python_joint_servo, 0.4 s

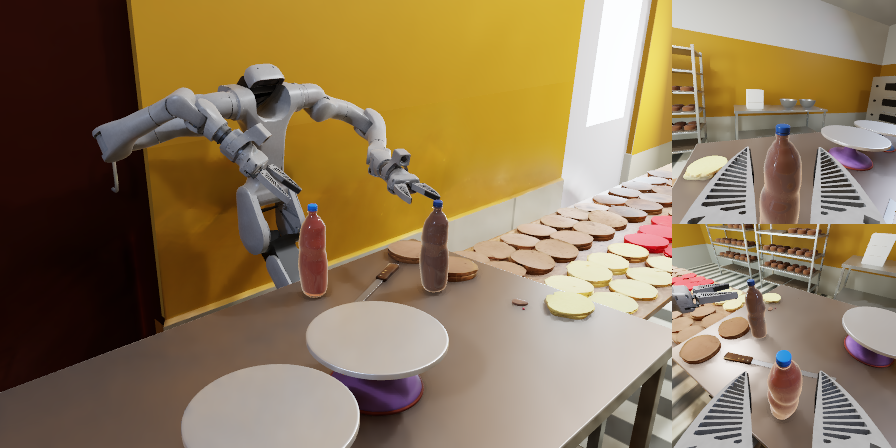R joints -134 -63 78 -153 115 -64 -16, 376 -189 308, 65 43 -63, 56 -83 1, 86. L joints 110 73 4 -135 -62 -6 22, 566 165 263, 92 -37 -10, -37 -93 5, 85. Camera 1669 -1187 812, -70 63 -34, 67 74 0
right.servo_j([-2.341, -1.106, 1.362, -2.671, 2.006, -1.125, -0.275])
right.gripper.move(0.086)
left.servo_j([1.927, 1.276, 0.077, -2.350, -1.074, -0.105, 0.380])
left.gripper.move(0.085)

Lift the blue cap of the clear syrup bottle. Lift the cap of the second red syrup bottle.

right.servo_j([-2.345, -1.086, 1.357, -2.677, 1.962, -1.100, -0.223])
right.gripper.move(0.085)
left.servo_j([1.853, 1.232, 0.094, -2.312, -1.033, -0.052, 0.318])
left.gripper.move(0.084)
